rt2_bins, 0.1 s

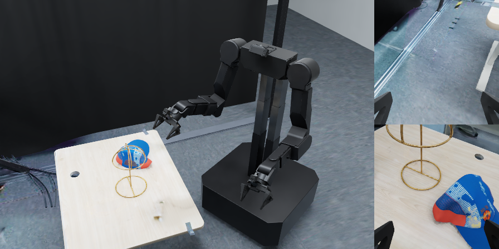R 608 -286 194, 84 -12 -52, -5 -99 14, 99. L 603 275 61, 83 10 -54, 2 -99 -15, 99. Base. Camera 1688 833 1302, -62 -54 -56, -66 75 0

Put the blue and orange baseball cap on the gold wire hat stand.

0 128 128 128 128 128 128 2 128 128 128 128 128 128 2 132 127 130
